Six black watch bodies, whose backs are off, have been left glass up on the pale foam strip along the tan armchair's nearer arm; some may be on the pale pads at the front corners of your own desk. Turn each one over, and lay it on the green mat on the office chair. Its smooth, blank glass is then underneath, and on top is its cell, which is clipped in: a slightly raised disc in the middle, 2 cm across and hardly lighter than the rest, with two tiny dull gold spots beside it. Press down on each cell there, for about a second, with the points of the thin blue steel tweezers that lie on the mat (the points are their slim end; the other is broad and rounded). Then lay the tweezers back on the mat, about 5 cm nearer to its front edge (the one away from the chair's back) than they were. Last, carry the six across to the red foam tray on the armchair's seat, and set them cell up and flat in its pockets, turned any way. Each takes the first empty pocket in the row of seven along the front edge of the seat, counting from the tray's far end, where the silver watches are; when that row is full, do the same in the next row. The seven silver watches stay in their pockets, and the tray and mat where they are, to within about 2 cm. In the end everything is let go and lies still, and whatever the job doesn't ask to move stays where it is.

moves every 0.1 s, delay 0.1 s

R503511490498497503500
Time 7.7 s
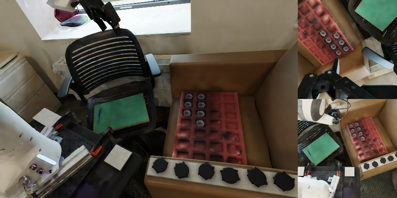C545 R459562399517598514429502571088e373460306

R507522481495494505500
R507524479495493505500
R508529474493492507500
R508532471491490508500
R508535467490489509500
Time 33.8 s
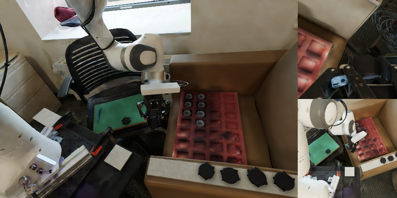C545 R478648361486587453406474479046e431491364

R472499532517491510490
R472500534518490510490
R474499531517491509490
R473500532517491510490
R472501533518490510490
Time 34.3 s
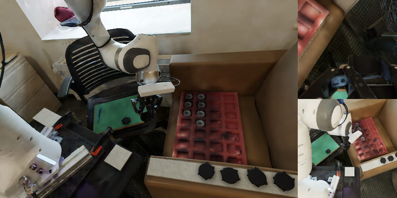C545 R469652374481592467412469464046e433490361

R475500530517490509490
R474503531517490509490
R473506532518489509490
R475507529516490508490
R474510531517490508490
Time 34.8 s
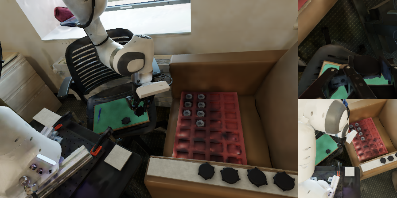C545 R461654385476595481420469449046e436491357

R473512533517489509490
R475511530516490508490
R475512531517490508490
R475513533518490508490
R478512531517491507490
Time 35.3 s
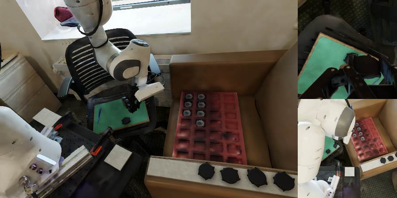C545 R450660397468595496431473433046e443496354

R477513533517491507490
R476515535518491508490
R478513533517492507490
R477515535518492507490
R477517536518493507490
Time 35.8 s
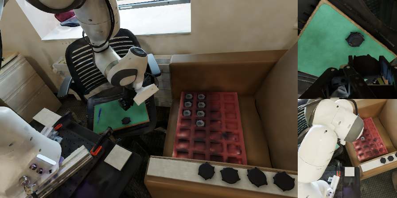C545 R441666407460591509441481422046e451506350

R479515533517494507490
R479518533517494507490e525545480
R479521534518494507490
R481521532517495507490
R483528530516496507490
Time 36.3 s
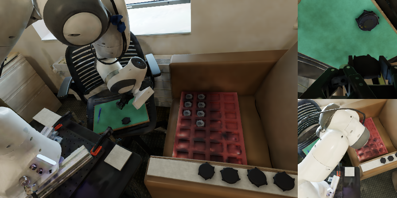C545 R432672416452586520447490416046e457518346

R485534529515497508490
R488536527513497508490
R491531524511498507490
R495528520509498506490
R498522516508498505490
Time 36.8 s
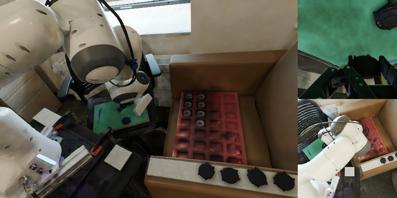C545 R425686424445578530449497414046e462539343

R500518513506498505490
R501513510505498504490
R501510508505498504490
R501506507505497503490
R501505506504497503490
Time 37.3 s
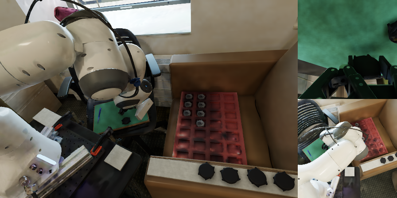C545 R424693426443575532449498414046e461549342

R501504506504497503490
R501503506504498503490
R500503505504498503490
R500502505504498502490e499507501
R500502506504498502490e499505502
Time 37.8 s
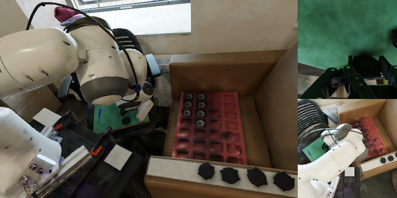C545 R424695427441574533450498414046e461552341

R500502506503498501490
R500502506502498501490
R500502506
R500502506
R500502506
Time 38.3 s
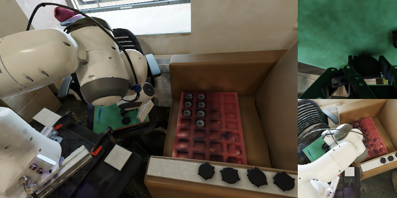C545 R424695427440573533450499413046e461552341

R500502506
R500502506
R500502506
R500502506
R500502506
R500502506
R500502506502499500518
R500501505502499500518
R501501505502499500518
